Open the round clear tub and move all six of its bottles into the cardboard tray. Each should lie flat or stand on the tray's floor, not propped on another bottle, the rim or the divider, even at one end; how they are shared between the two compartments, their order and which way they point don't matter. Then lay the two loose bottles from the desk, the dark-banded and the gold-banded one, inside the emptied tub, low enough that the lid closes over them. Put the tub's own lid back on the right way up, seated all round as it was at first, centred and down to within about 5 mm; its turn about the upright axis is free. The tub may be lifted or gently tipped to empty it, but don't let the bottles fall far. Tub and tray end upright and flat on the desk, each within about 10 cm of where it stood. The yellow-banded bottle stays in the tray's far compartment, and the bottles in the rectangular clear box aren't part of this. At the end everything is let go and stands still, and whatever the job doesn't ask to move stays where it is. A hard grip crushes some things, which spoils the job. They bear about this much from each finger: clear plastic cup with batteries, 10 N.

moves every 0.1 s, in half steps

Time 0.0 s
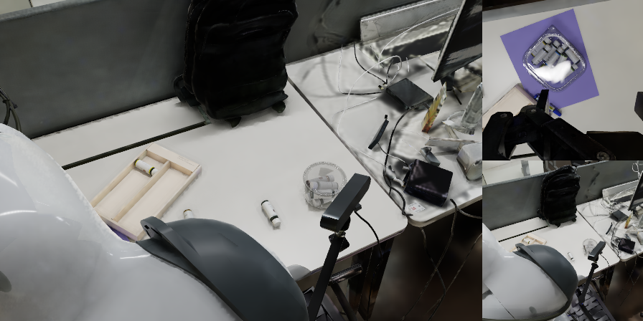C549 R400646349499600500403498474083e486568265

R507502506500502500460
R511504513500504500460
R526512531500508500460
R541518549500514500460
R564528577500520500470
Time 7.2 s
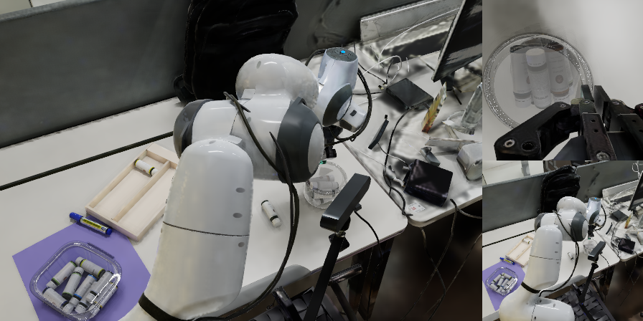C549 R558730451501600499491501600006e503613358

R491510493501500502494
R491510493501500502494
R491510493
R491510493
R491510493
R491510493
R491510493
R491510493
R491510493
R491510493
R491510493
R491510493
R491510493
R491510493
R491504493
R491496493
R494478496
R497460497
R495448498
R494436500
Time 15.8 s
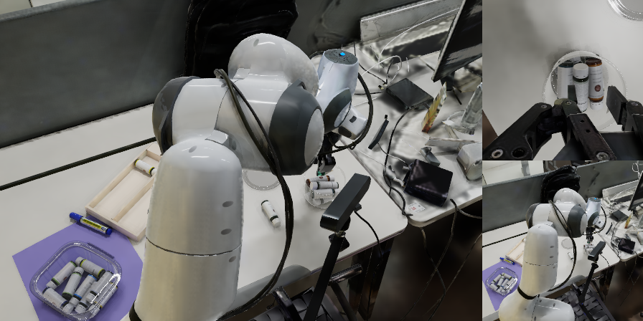C549 R553721436500600500490500600033e499596349

R499506498
R501506504
R502504506
R502504506
R504504505
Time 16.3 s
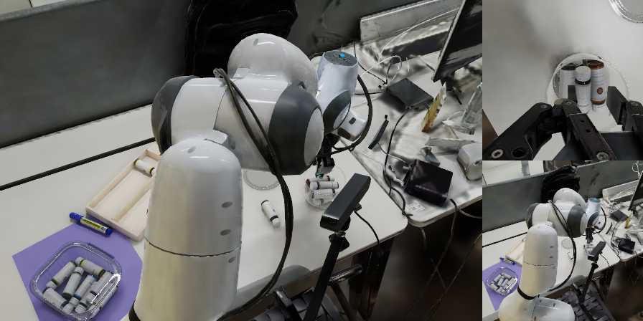C549 R552722436500600500490500600033e499595348

R504504505
R504504505
R504504505
R504504505
R504504505
R504504505
R504504505
R504504505
R502504506
R501502504
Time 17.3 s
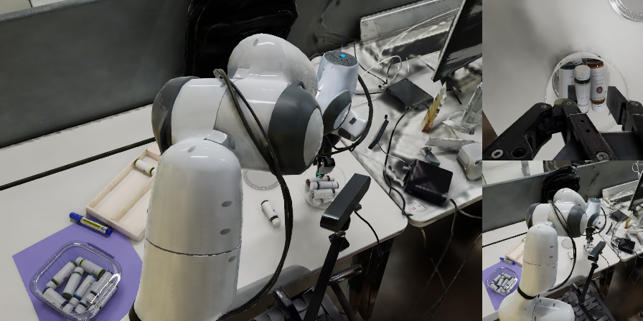C549 R553722436500600500490500600033e499596349

hold
hold
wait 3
R499510498500498500500
R499520498
R500548500500494500500
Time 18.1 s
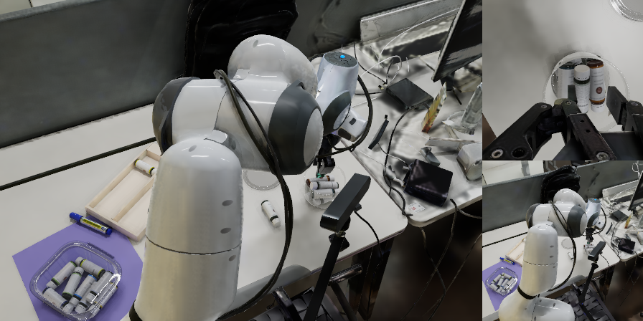C549 R553723436500600500490500599033e499597350

R502570499502490499500
R501576502502490499500
R499570503500492500500
R496550506
R496528508
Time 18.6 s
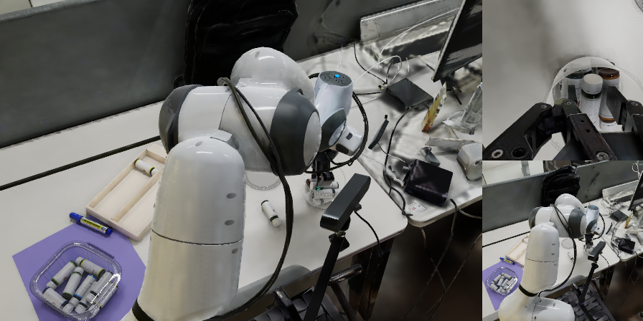C549 R554735435501600498485502599033e500602353

R497512510
R495504508
R494500507
R496500506
R495502504
R495502504
R495502504
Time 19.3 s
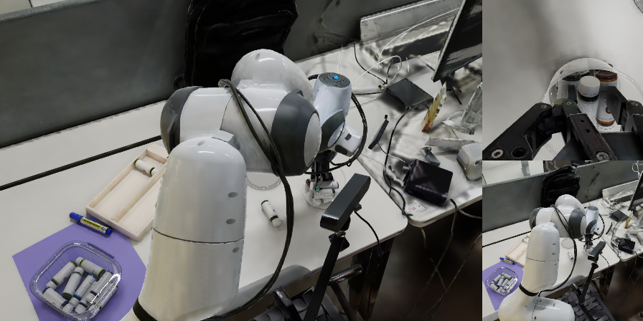C549 R553736436501600499484501599033e500604354

hold
hold
hold
hold
hold
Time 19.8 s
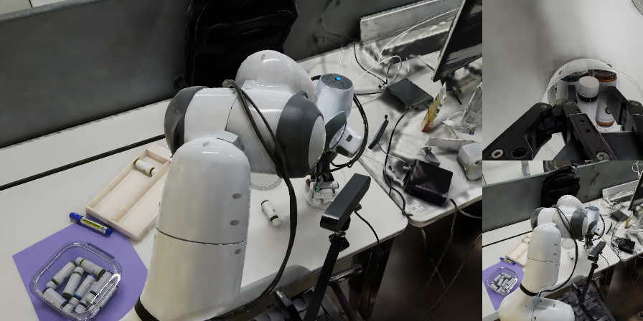C549 R554737437500600500485500599033e502604354

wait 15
R501500497
R501502497
R501506496
R501510496
R501512496
R501514496
R501514496
R501514496
R501514496
R501514496
R501514496499500498479
R501512497501500497479
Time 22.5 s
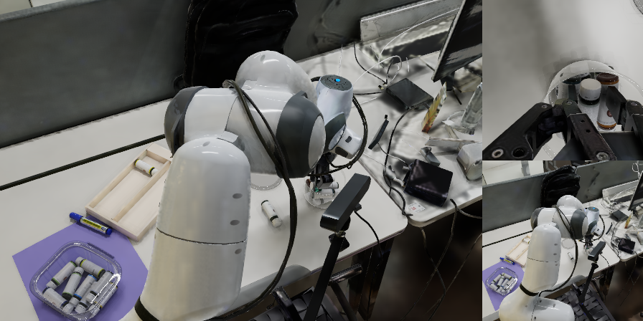C549 R553738436500600500485500599027e502604354

R500508500502500499479
R498504501500500500490
R498504501500500500490
R498504501500500500490
R498504501
R500504500
R498504501
R500504500
R500504500
R500504500
hold
R500504500
R500504500
R500504500
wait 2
R499500498
R499496498
R498488494
R497480492
R495456491
R495432491
R494396489
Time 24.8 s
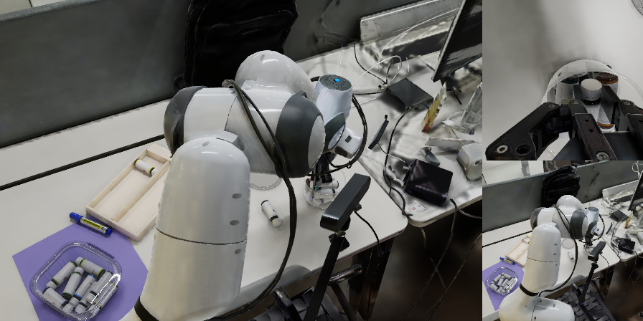C549 R553736437501600501484499599022e501603353

R495364487
R485366478
R477380472498500501490
R455416465497498499490
R437448461
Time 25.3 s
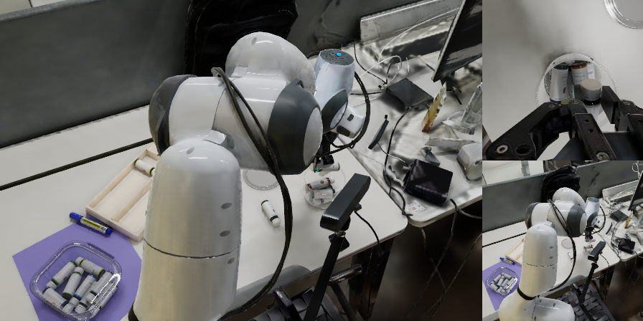C549 R550720437501600502482498598022e498594347

R408468459497496497490
R389474460498496494490
R363474456501492491490
R342468451503490490490
R314464445505488490490
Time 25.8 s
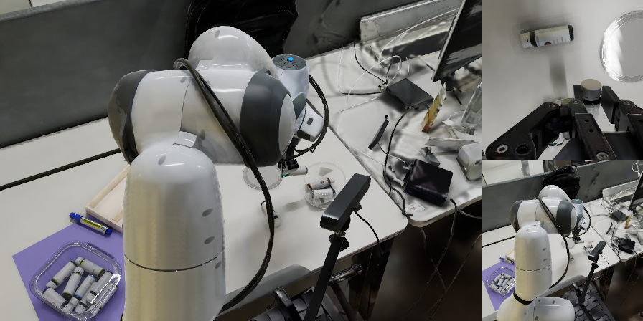C549 R526721434505600502475499597022e488587343

R295462439505486490490
R282460435505486490490
R277462432505486490490
R278462434507484489490
R282464439507484489490
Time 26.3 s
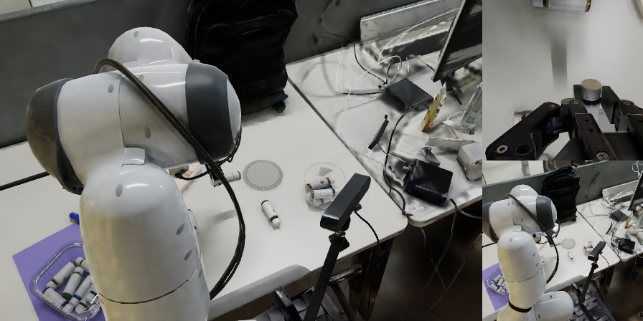C549 R481720425511599506463499593022e472580333

R295466445507486489490
R308468451505486490490
R332472459505488490490
R353474464503490490490
R382498473501494491490
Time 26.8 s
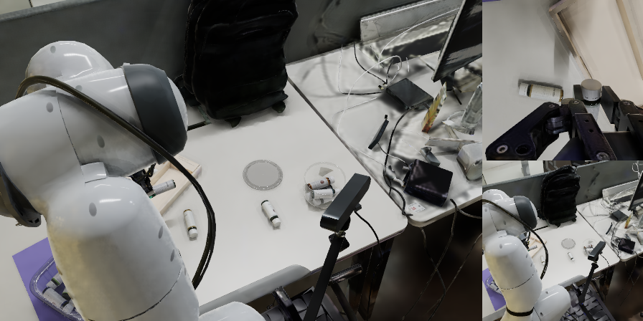C549 R442720416515598511452498588022e459579327

R402518483501496491490
R428550496501498491490
R447576507500500489490
R468574518501502491490
R482562526502502493490
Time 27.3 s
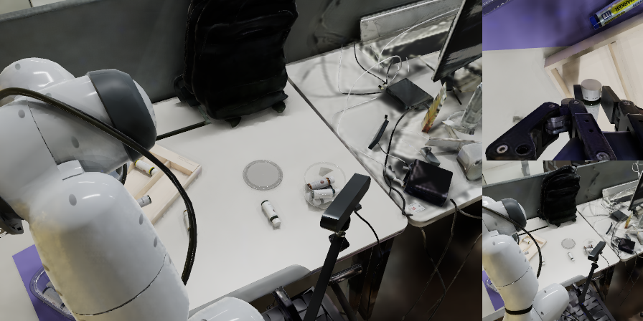C549 R429731410518598510449501586022e451584329

R493534528503502497490
R498506529
R498488524504504499490
R499480522504504499490
R501480521504504499490
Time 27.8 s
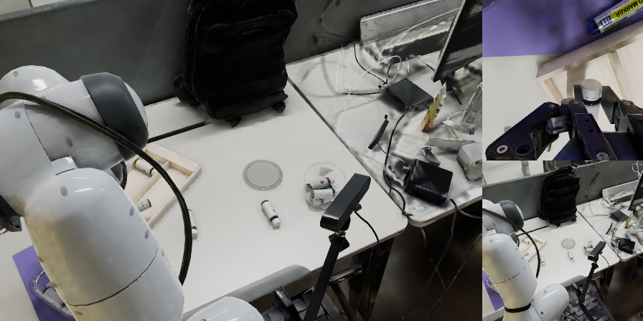C549 R428736412519598511448500586022e448588332

R502482518503504497490
R505484515
R507488508
R510492503
R508494499
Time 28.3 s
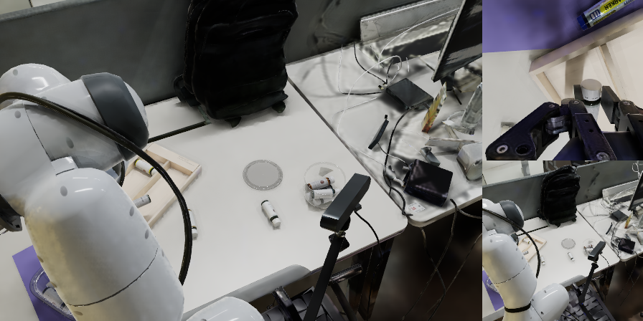C549 R428734414520597512450500586022e448588332

R506496498
R503496497
R501496497
R499496498
R499496498
R499496498
R499496498
hold
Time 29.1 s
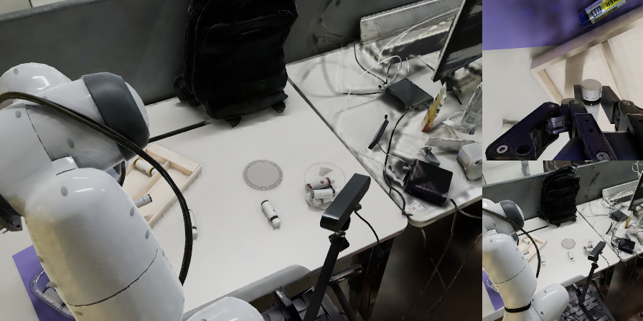C549 R428734414520597512450500586022e449588332

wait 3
R499502496
R499502496
R499502496
R499502496
R502516499
R505530502
R507548508
R507566514
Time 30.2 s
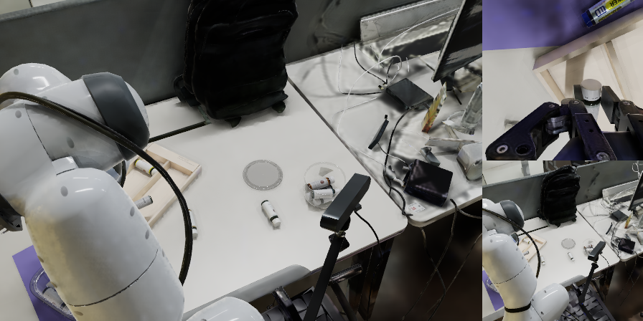C549 R429735413521597511450501587022e448588332

R504566518
R501562519
R495552521
R491542522
R490534525
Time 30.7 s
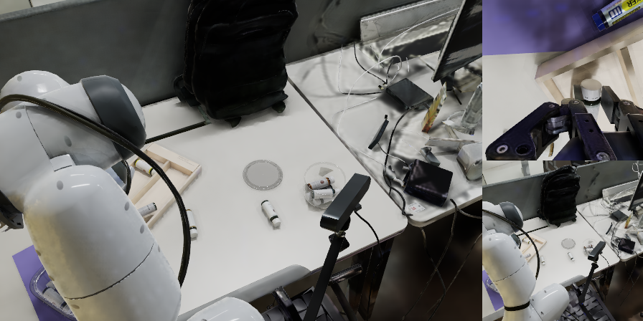C549 R431741413521597510450502586022e447591335

R489530523
R491526522
R491526522
R491524522
R491524522
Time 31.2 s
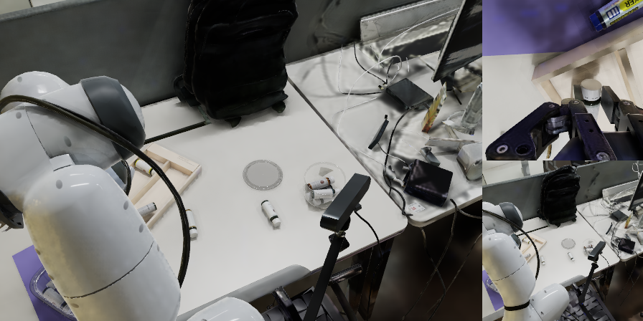C549 R430742414521597511449501586022e446592336

R492524518501500504514
R494520513501500502507
R496512506501500502507
R496502501
R497496497
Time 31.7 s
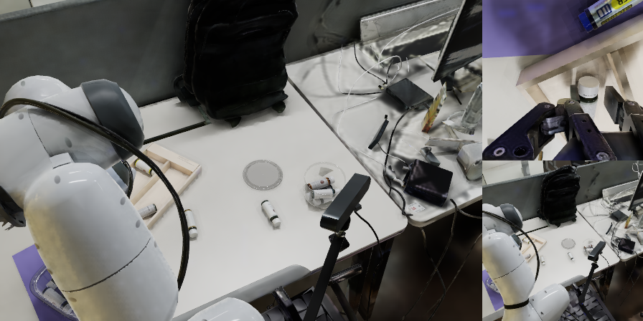C549 R430746416520597512449500586029e445595338

R498494494
R500494494
R500494494
R500494494
R500494494
R499480492
R501466491
R502432487
R503402480
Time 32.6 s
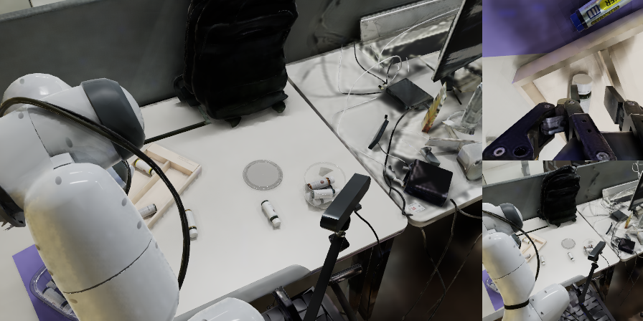C549 R428742417519597513450498586029e446593337

R522386473
R538380469498500501500
R565408474
R591438480499500503500
R621468492499502503500
